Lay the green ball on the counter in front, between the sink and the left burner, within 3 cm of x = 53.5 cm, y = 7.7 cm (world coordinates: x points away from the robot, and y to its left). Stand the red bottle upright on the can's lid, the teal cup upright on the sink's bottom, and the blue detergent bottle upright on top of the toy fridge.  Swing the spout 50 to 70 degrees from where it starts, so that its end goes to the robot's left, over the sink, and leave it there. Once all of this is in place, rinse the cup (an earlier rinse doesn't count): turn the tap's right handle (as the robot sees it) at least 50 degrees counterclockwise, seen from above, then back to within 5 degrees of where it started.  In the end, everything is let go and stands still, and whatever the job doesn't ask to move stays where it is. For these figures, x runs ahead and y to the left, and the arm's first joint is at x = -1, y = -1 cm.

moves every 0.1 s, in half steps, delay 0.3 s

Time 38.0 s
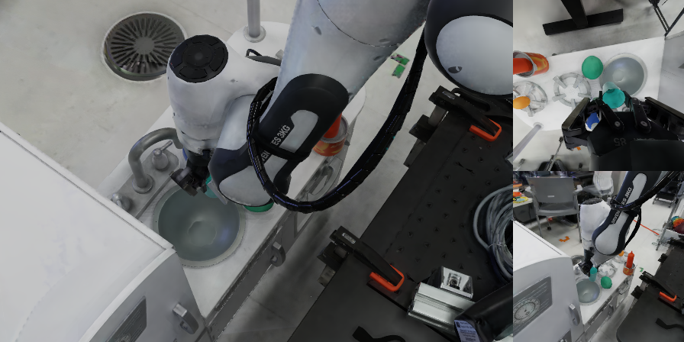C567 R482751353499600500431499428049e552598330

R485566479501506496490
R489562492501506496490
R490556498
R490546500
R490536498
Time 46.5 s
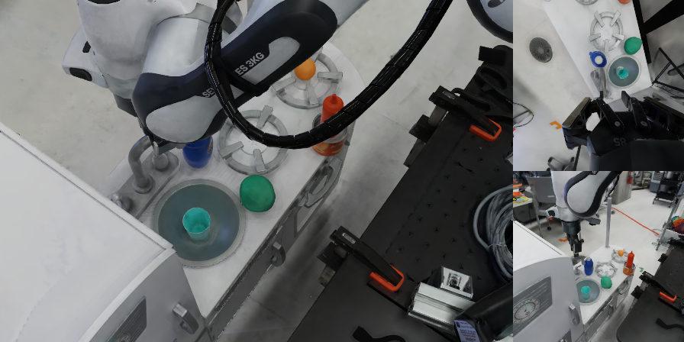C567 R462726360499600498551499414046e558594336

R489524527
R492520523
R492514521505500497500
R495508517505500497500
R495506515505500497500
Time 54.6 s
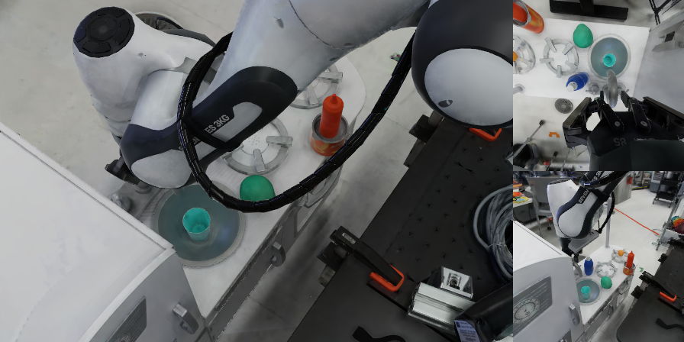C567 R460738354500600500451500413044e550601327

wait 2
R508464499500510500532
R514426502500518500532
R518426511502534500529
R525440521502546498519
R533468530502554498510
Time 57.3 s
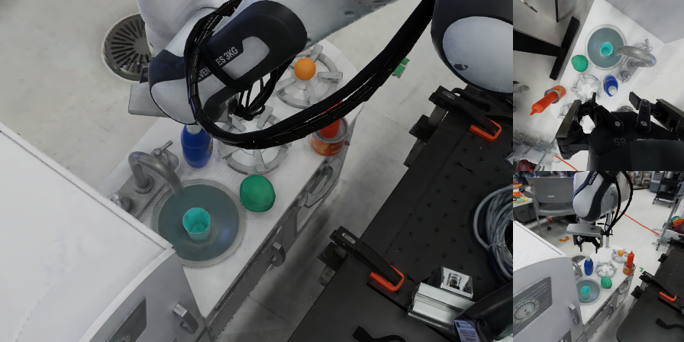C567 R477734373502600496400502509076e553593329

R478530520508514501500
R476524518508508501500
R475520516508506503500
R477518514508504501500
R477518514508504501500
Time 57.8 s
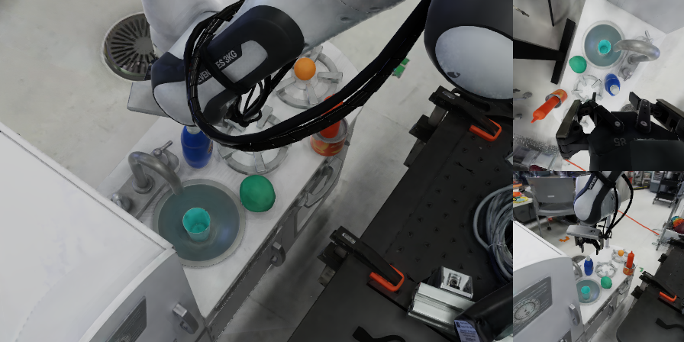C567 R478737375501600496402502518076e553595329

R477518514508504501500
R480516511508502501500
R484512507506502503500
R491506506
R497500506
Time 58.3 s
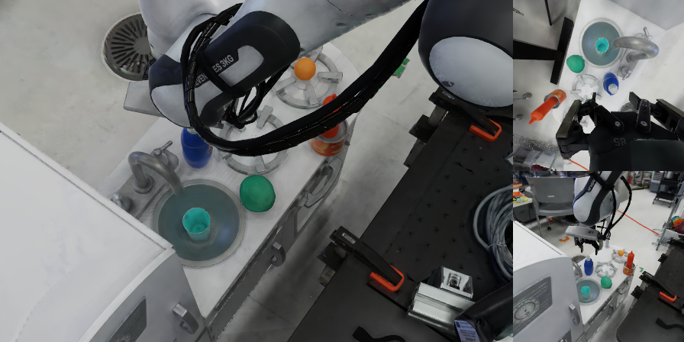C567 R476739376501600498402502520076e552597329

R501496504
R502496502
R502496498
R502496498
R503498496
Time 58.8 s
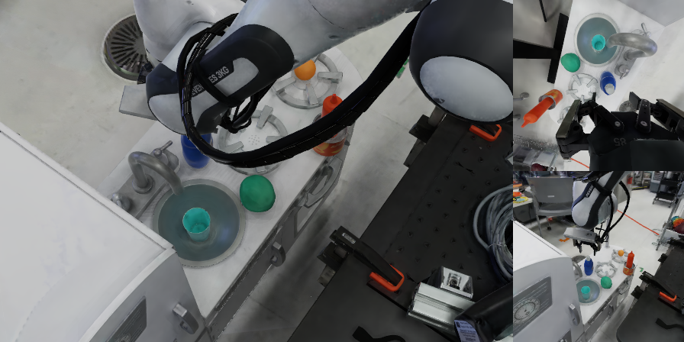C567 R474740377500600501402500520076e551600328

R503498496
R503498496
R503498496
R503498496
R504522499
R504548499
R502574498
R498594500
R492588501
R485576503
R483560505
R481548507
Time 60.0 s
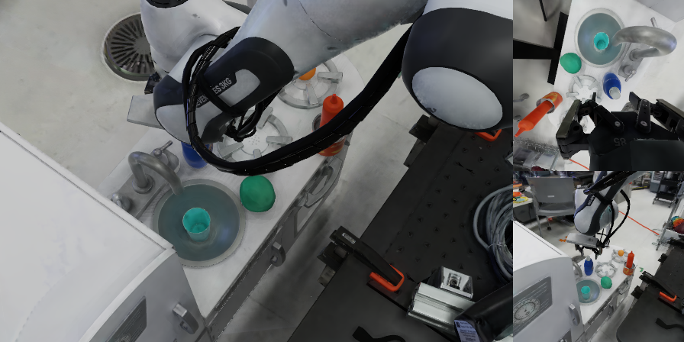C567 R477749376501600500402501521076e550605329

R482532507
R484522507
R487514506
R487510504
R489508502500498502460
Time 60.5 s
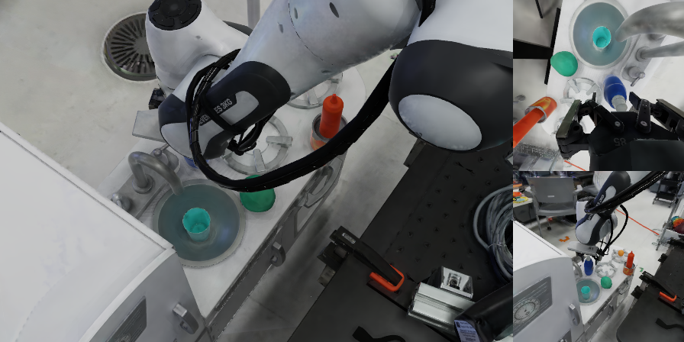C567 R476757376501600500402501521076e550613329

R490508500500498500460
R494510501498498500460
R496508501498498500460
R500504500498498500460
R504504499498498498460
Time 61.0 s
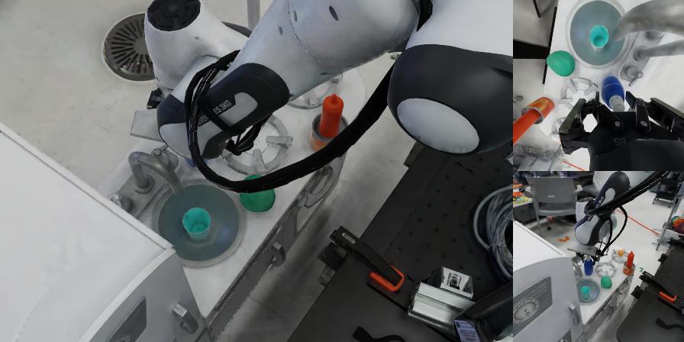C567 R475757377500600500402500521053e550615329

R504504499500498498460
R504504499500498498460
R504504499
R504504499
R506504499
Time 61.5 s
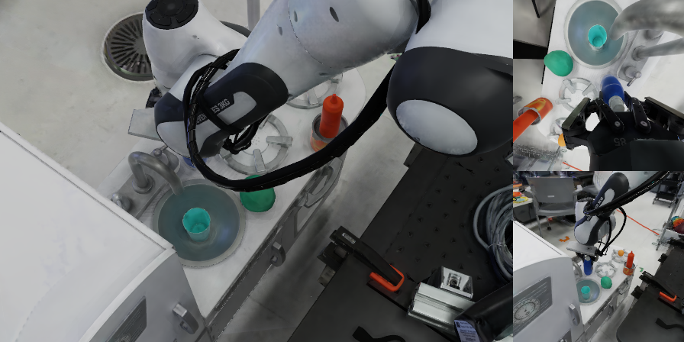C567 R474757377500600500402500520048e550616329

R505504497
R511474494
R518446491
R525400486
R531354483500496500490
R525362486
R531340487502484500490
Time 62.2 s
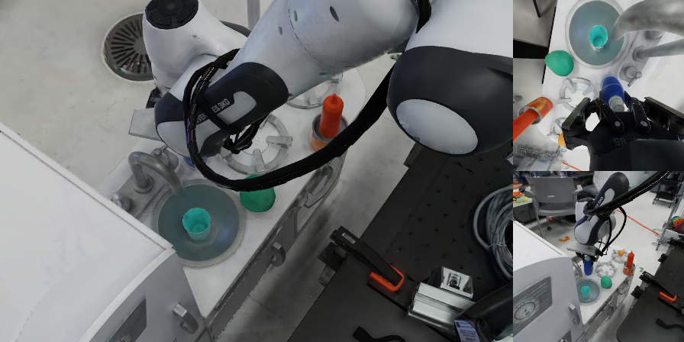C567 R475757377500600500402500520048e550614329

R537332484500472500490
R542320483500462498490
R540354483500470498490
R542346481500468498490
R539342472500462498490
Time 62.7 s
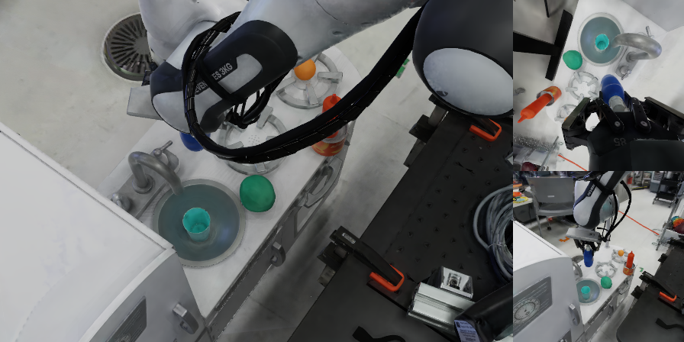C567 R476735377499600500400499508048e553595328

R539326466500454498490
R534358469498466498490
R531352461500464498490
R528350456500460498490
R520340443502454498490
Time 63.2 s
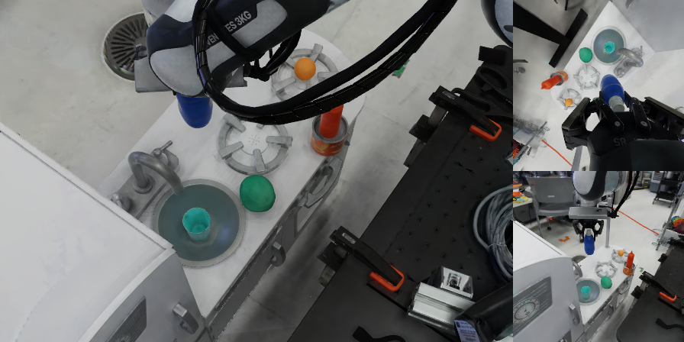C567 R477714375500600500401500488048e558578326

R521370451502466500490
R520366447502466500490
R515366438502462498490
R509354424502458498490
R497348412504456499490
